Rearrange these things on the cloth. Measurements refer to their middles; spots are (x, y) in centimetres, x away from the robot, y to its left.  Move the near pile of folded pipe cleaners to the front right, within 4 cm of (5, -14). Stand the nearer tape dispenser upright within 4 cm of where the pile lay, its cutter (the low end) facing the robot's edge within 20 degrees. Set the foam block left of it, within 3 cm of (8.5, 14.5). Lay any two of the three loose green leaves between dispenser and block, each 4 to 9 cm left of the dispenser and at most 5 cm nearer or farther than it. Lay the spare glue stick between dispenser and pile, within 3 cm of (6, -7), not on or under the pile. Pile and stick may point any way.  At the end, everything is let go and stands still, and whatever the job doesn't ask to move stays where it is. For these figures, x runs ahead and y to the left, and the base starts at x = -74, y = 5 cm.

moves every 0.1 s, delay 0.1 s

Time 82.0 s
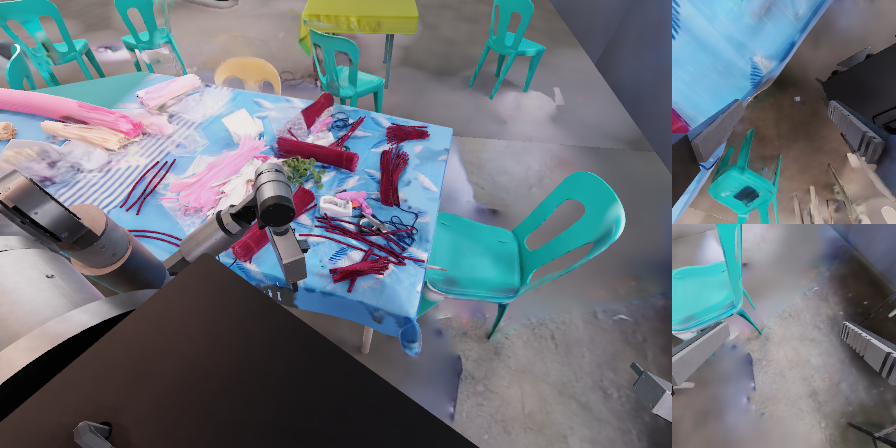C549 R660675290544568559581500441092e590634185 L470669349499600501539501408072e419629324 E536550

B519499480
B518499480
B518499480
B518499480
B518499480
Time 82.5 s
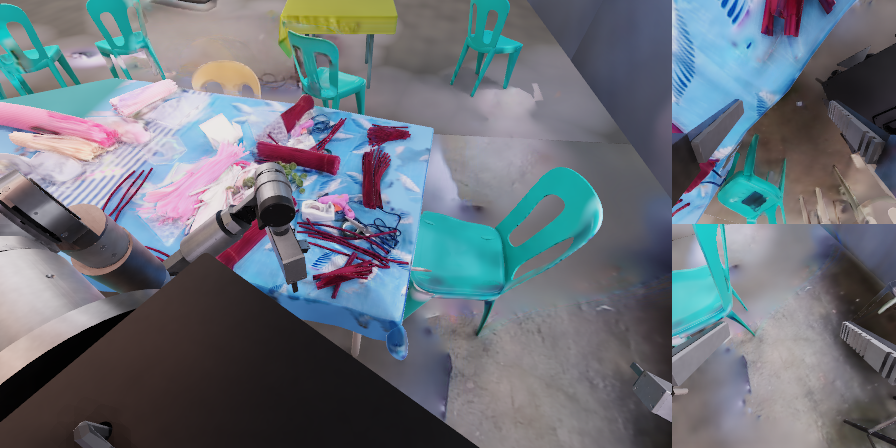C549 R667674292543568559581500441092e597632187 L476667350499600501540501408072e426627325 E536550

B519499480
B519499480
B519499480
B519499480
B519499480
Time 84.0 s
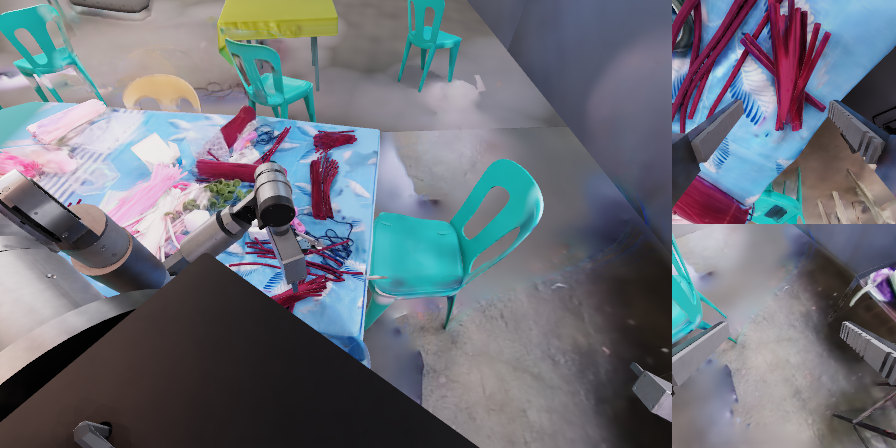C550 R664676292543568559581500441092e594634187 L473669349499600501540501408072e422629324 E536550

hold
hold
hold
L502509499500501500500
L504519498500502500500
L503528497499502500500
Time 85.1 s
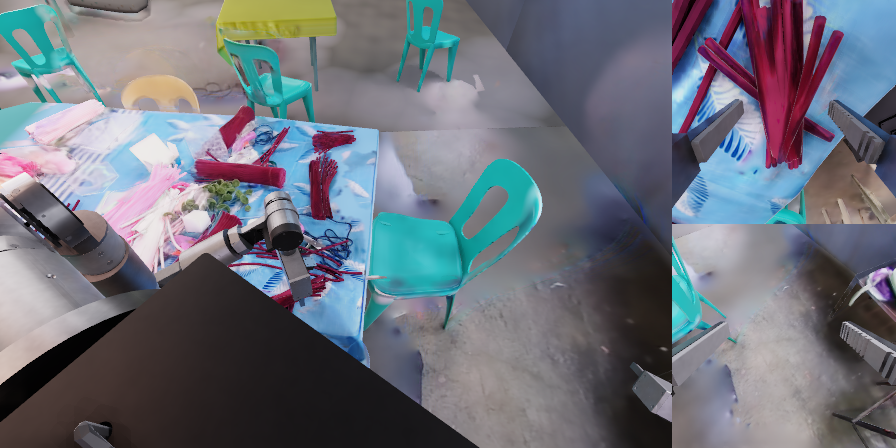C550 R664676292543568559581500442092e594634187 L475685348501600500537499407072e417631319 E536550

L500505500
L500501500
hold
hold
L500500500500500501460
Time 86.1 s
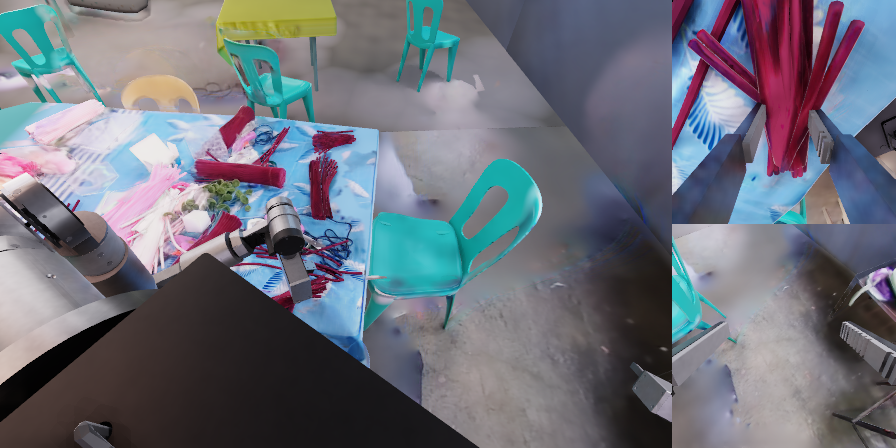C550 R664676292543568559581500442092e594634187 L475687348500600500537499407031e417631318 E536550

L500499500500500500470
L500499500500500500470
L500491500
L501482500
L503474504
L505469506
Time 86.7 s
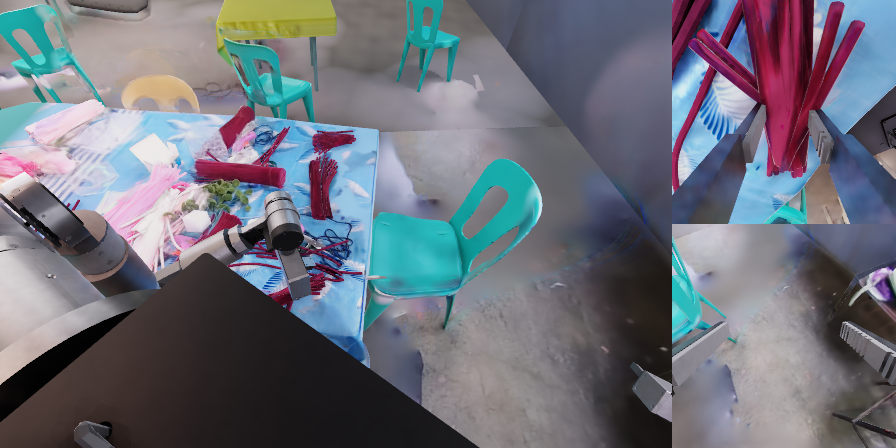C550 R664676292543568559581500442092e594634187 L474681349499600500537500407031e418631320 E536550

L504481504
L502494502
hold
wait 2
L511500494500494500490
L522500489500488500490
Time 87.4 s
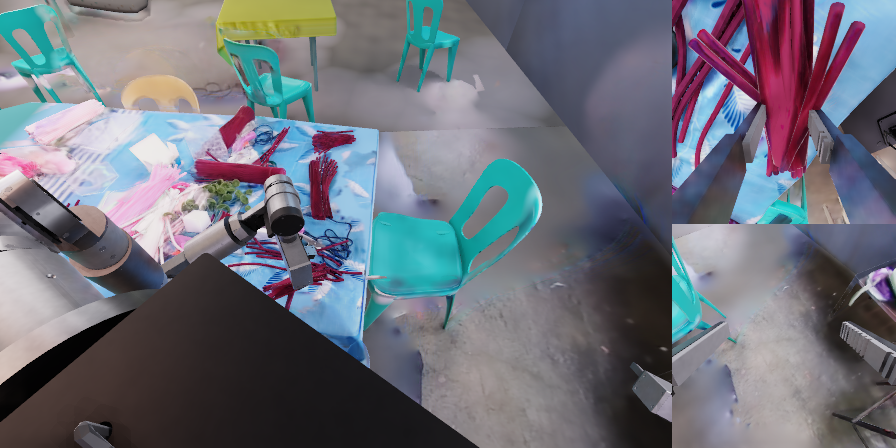C550 R664676292543568559581500442092e594634187 L477676349499600500541500409031e424630321 E536550

L531499486500480500490
L534499485500473500490
L536499484500472500490
L536499484500472500490
L535507484500478499490
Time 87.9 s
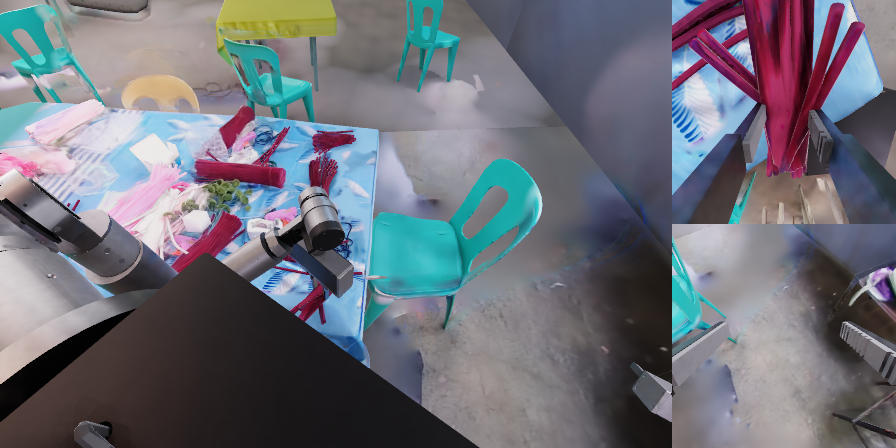C550 R664676292543568559581500442092e594634187 L495677342499600500578501438031e440632312 E536550

L534515484500484499490
L521520489500492500490
L509522495
L502516499
L500511500
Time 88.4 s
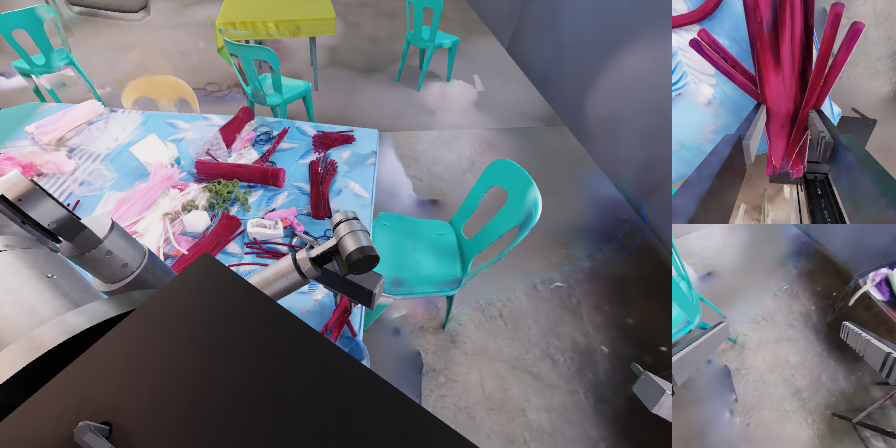C550 R664676292543568559581500442092e594634187 L505686336500600500586500449031e448632305 E536550

L500505500
hold
hold
hold
L499500500500500500514
L500499500500500500514
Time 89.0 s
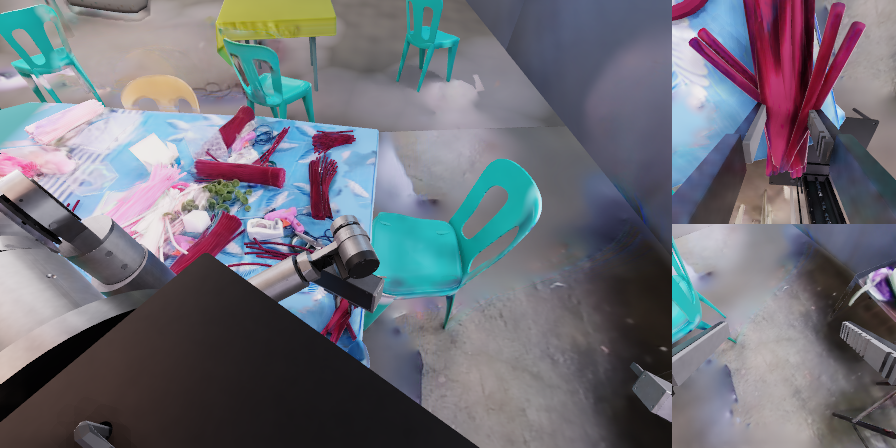C550 R664676292543568559581500442092e594634187 L505687336500600500586500449033e447632305 E536550

L500499500500500500511
hold
hold
hold
L500488500
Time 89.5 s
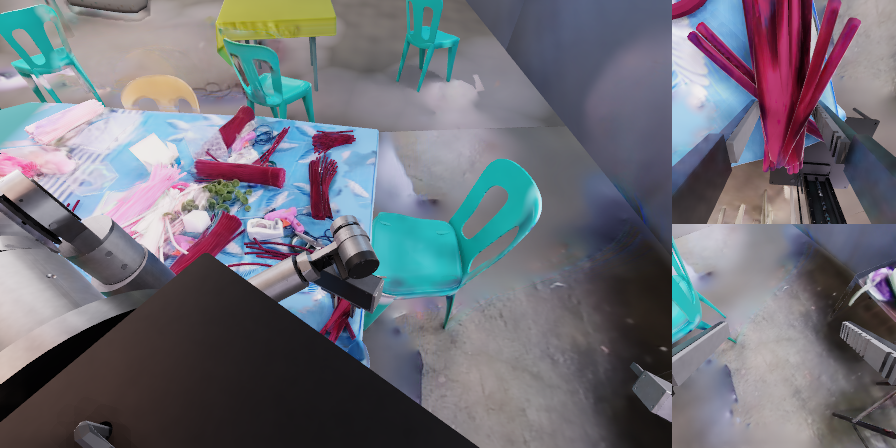C550 R664676292543568559581500442092e594634187 L505687336500600500586500449044e448632306 E536550

L500476500
L495465506
L491458511
L479470524501488500500
L470485534500477500500
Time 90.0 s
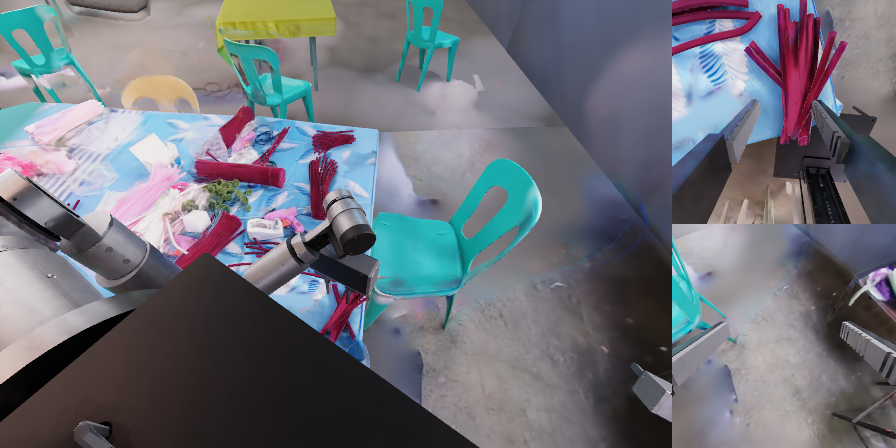C550 R664676292543568559581500442092e594634187 L501671342501600500589499455044e450630309 E536550

L469493534500472500500
L471496530500471500500
L475496527500471500500
L477496526500470500500
L478496525500470500500
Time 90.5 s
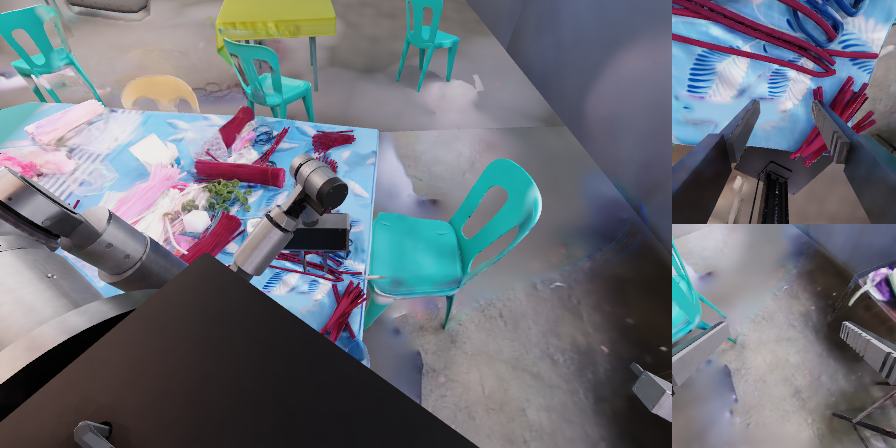C550 R664676292543568559581500442092e594634187 L486669357500600500600500503044e450629312 E536550

L478496524500470500500
L479496523500471500500
L480496523500471500500
L480497523500470500500
L480497523500470500500
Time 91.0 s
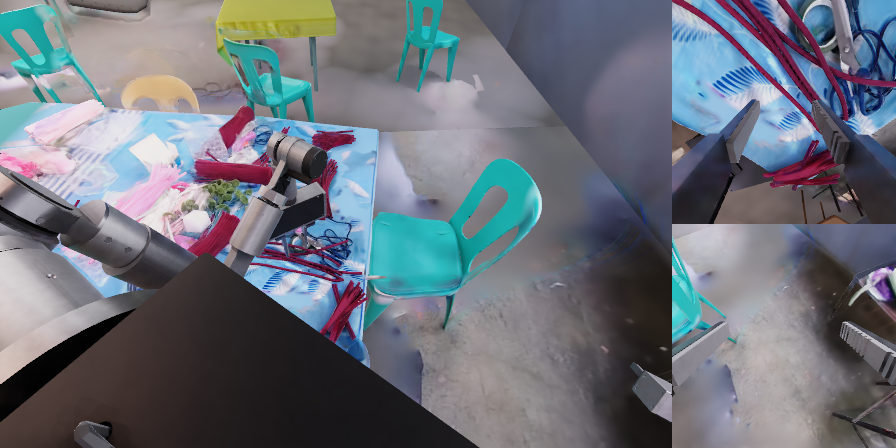C550 R664676292543568559581500442092e594634187 L473667371499600499579501561044e453626317 E536550

L479496524500470500500
L479496524501471500500
L478496524501471500500
L478496525500470500500
L477495527500470500500
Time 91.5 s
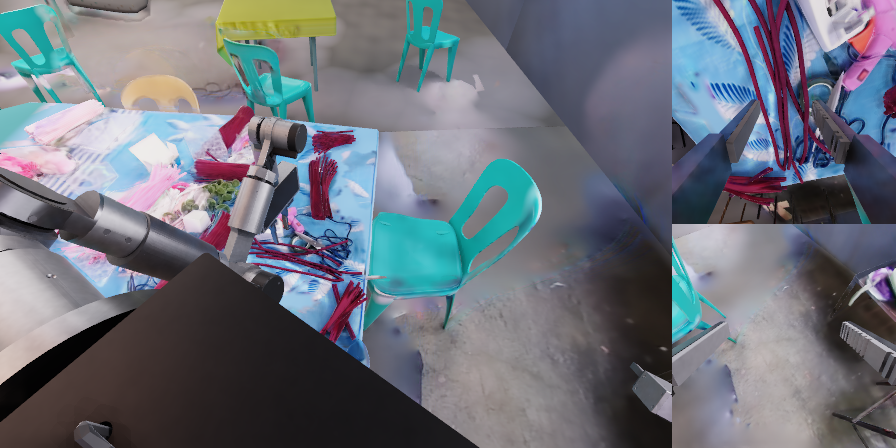C550 R664676292543568559581500442092e594634187 L462666384500600499534501594044e455621324 E536550

L475495528500471500500
L473495530500472500500
L472495532501472500500
L476496528501481500500
L479496523500490500500
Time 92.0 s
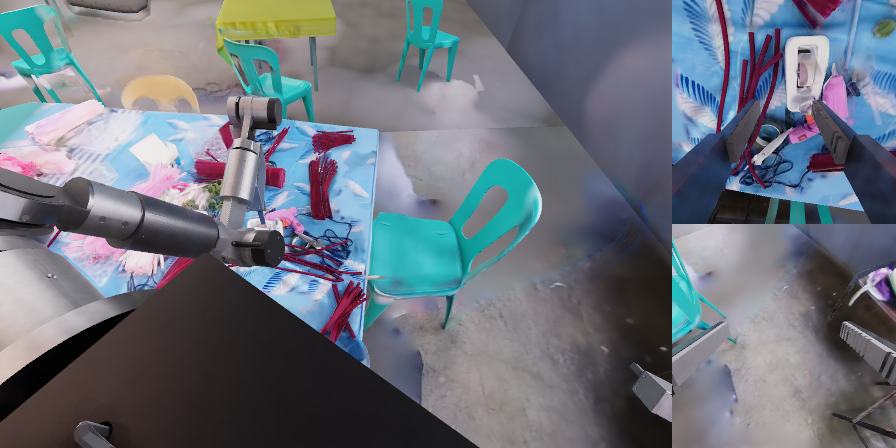C550 R664676292543568559581500442092e594634187 L447664399499600499486501599044e454614334 E536550

L488497513500496500500
L497497505
hold
hold
hold
L500510498500502500526
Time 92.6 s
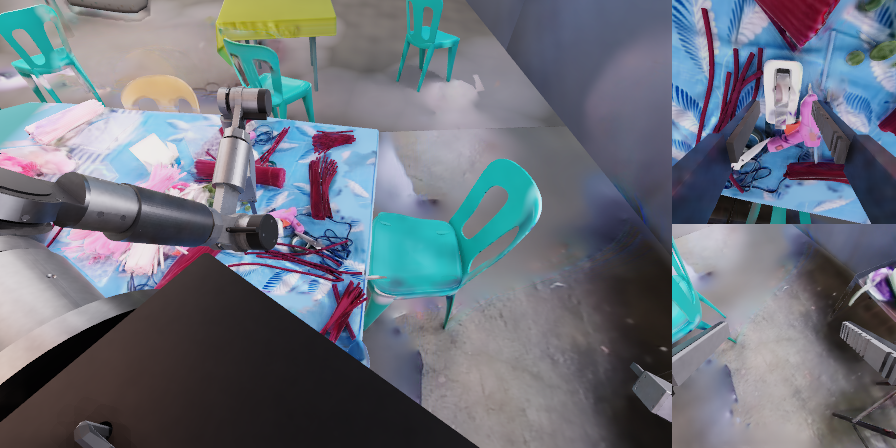C550 R664676292543568559581500442092e594634187 L443663403499600500482500598044e451612338 E536550

L500521497500504500526
L499532497500504500517
L499538498500504500500
L499532498
L500524499
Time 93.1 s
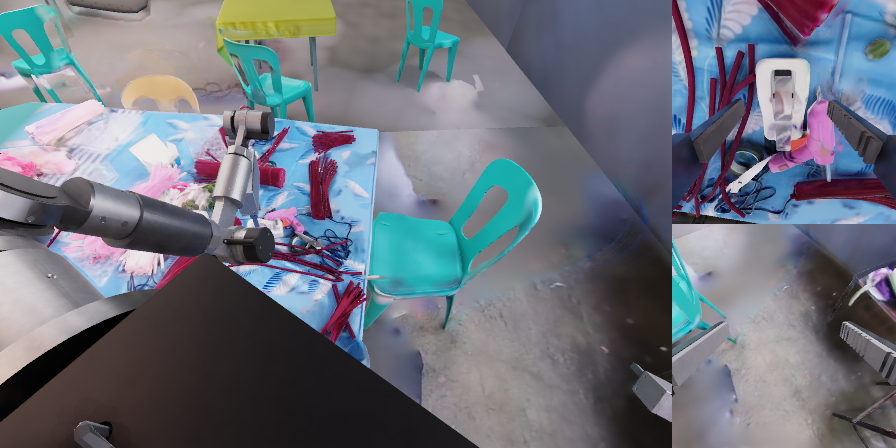C550 R664676292543568559581500442092e594634187 L443678402499600500488500599070e449616335 E536550

L500516500
L500511500
L500505500
hold
hold
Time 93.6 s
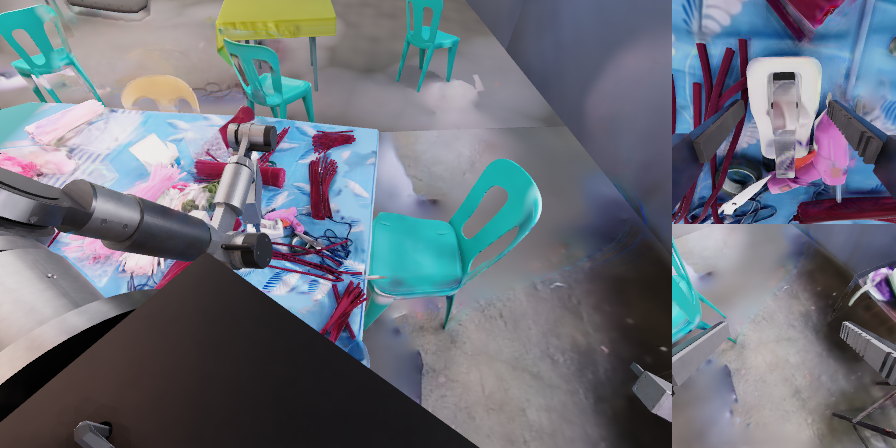C550 R664676292543568559581500442092e594634187 L443683402499600500488500599070e448618333 E536550

hold
L500499500500500500460
L500499500500500500460
L500500500500500500460
L500500500500500500460
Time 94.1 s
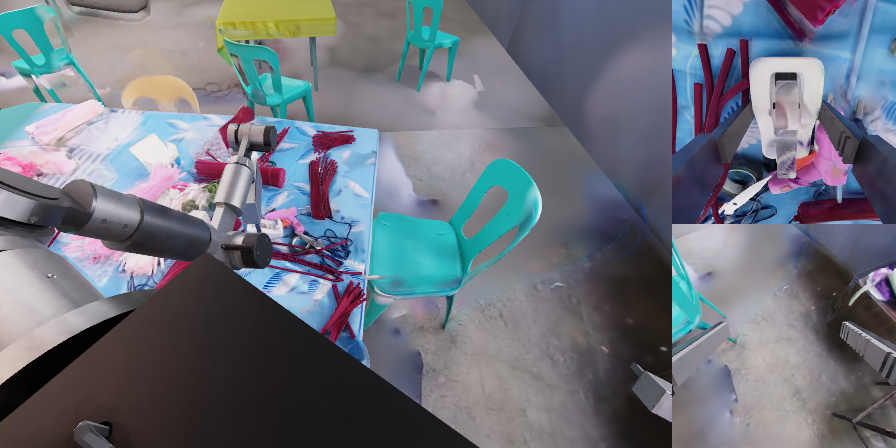C550 R664676292543568559581500442092e594634187 L443683402499600500489500599051e448618333 E536550

L500500500500500500460
L500500500500500500460
L500492500
L500485500
L500476499
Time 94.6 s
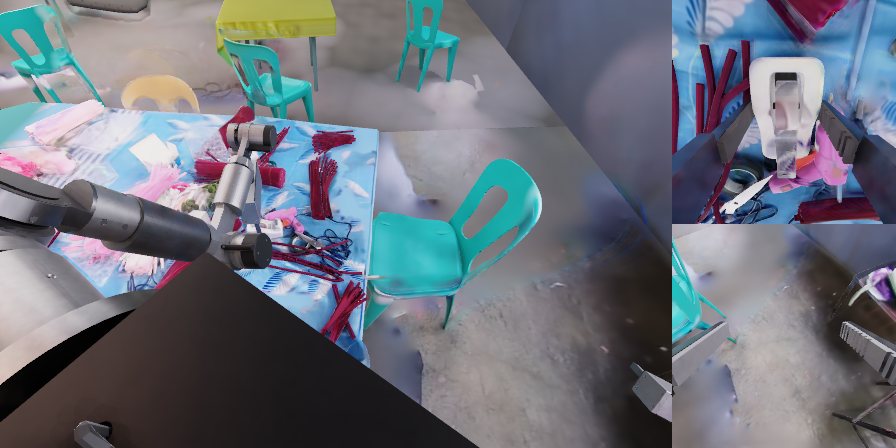C550 R664676292543568559581500442092e594634187 L443681402499600499488500599051e449617334 E536550

L501468499
L503467499
L503468499
L502481499
L501494500
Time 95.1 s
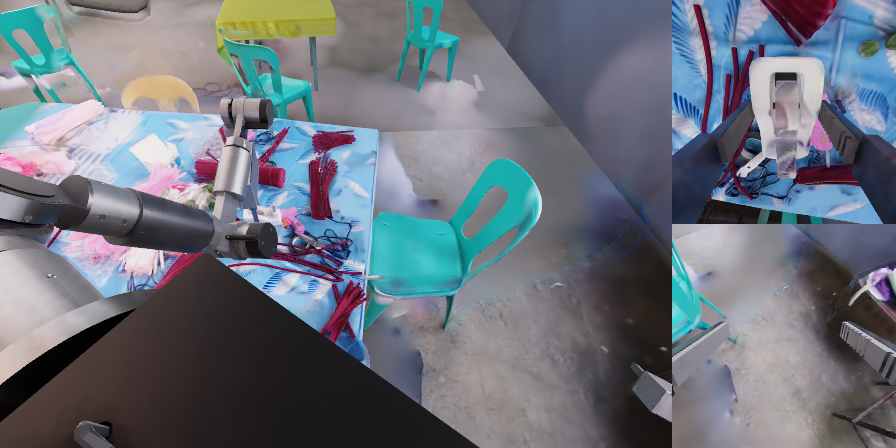C550 R664676292543568559581500442092e594634187 L444666401499600500488500599051e452615336 E536550

hold
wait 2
L507499489
L514497478
L518498471500512500490
L520499468500525500490
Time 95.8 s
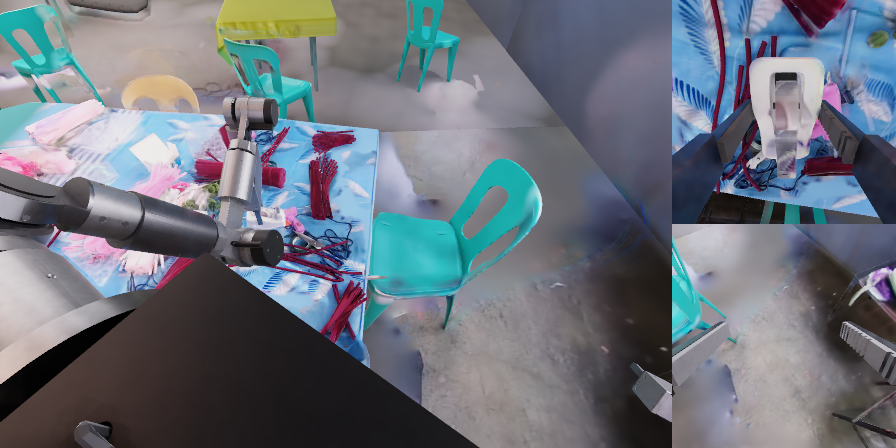C550 R664676292543568559581500442092e594634187 L450665394499600501496499600051e454617331 E536550

L518500469499529500490
L515501472499530500490
L513502475500530500490
L512502476500530500490
L512503476500530500490
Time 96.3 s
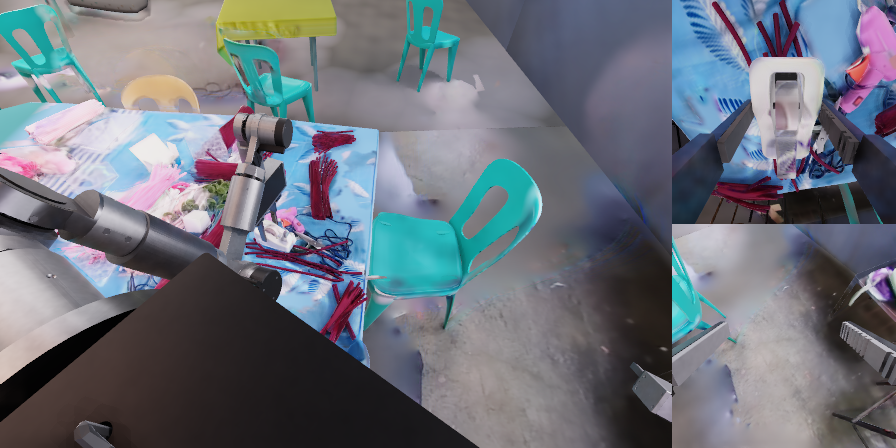C550 R664676292543568559581500442092e594634187 L458665380499600501550500586051e453624321 E536550

L511503477500530500490
L510504477499530500490
L510504476499530500490
L511505475500530500490
L512505475500530500490
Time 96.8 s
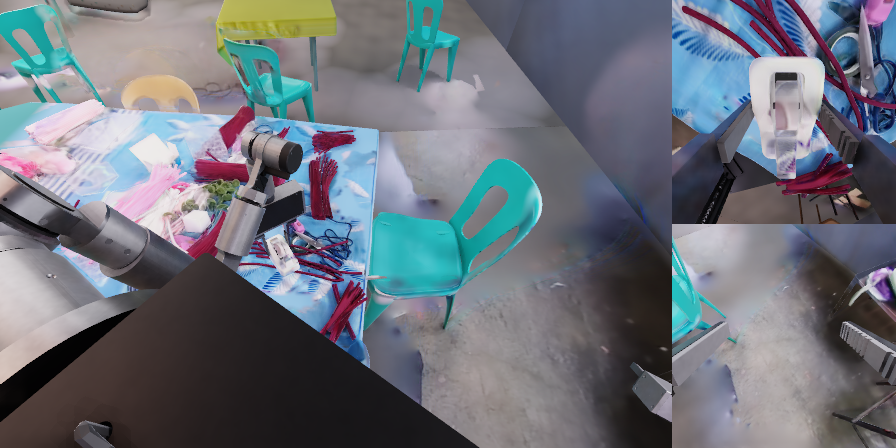C550 R664676292543568559581500442092e594634187 L465667367499600501589500545051e448629313 E536550

L512506472500530500490
L513508470500530500490
L513518469500520500490
L513528469500510500490
L507528481500504501490
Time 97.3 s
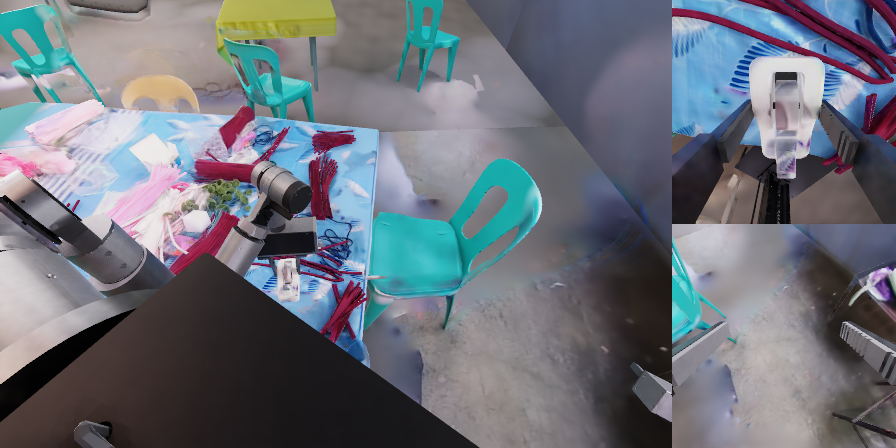C550 R664676292543568559581500442092e594634187 L471675352499600501600501504051e441634303 E536550

L503525491
L501518497
L500512499
L500505500
hold
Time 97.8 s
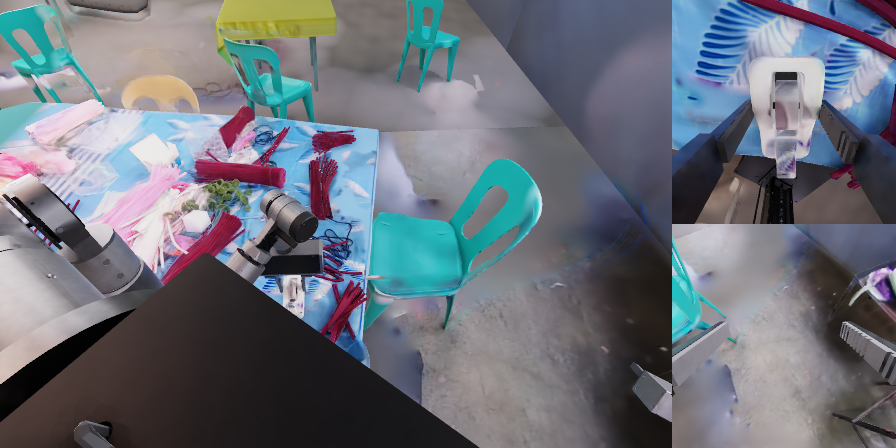C550 R664676292543568559581500442092e594634187 L473683349499600501600501503051e439635297 E536550

hold
hold
L500500500500500500520
L500500500500500500520
L500500500500500500517
hold
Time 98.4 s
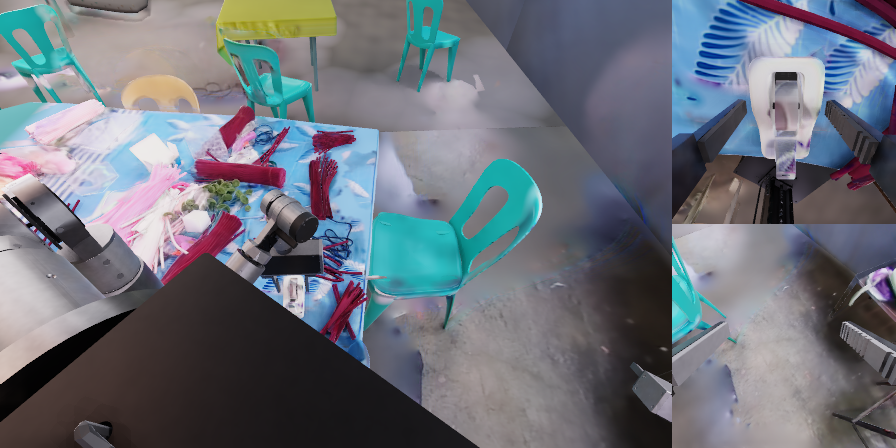C550 R664676292543568559581500442092e594634187 L473683349499600501600501503070e439635297 E536550

hold
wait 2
L500488500
L500475500
L495462505
L489455509
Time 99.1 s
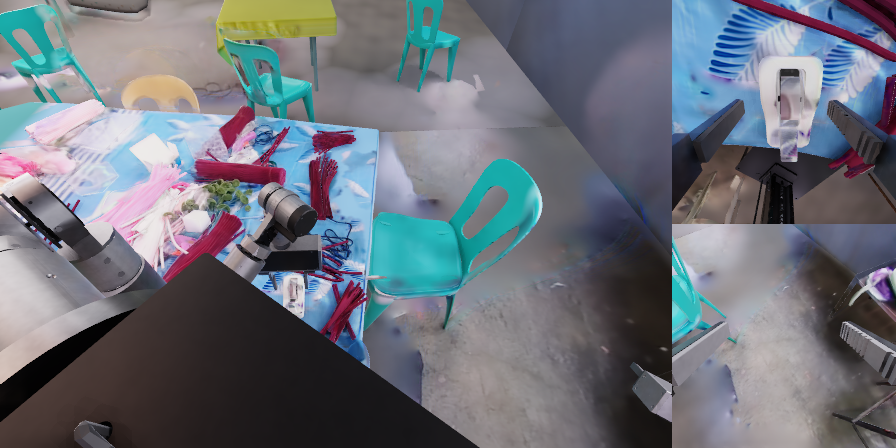C550 R664676292543568559581500442092e594634187 L472674349499600500600501503070e439634301 E536550

L473469522500510499500
L458483533500520499500
L454490535500526500500
L456493533500529500500
L461495530501529500500
